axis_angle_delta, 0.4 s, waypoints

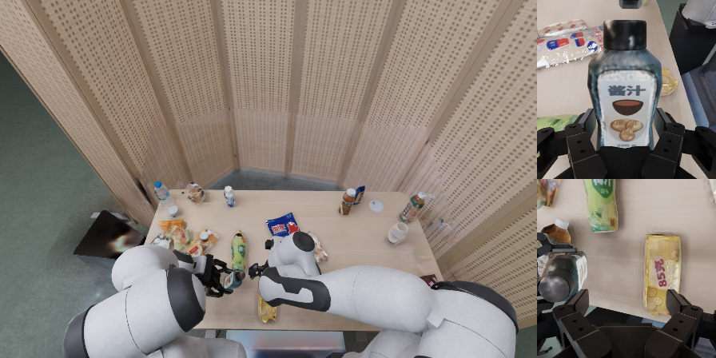R 278 90 183, 0 36 -93, 3 -93 -36, 85. L 281 223 123, 1 -77 -64, -100 -2 1, 63. Camera -62 63 1157, 65 2 -76, 2 -100 0

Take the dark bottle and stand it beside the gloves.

right position: 0.4 3.8 2.8; rotation: 1.00 0.10 0.01 9.1; gripper: 8.5
left position: 0.2 -4.1 0.0; rotation: 0.21 -0.52 0.83 0.4; gripper: 2.5
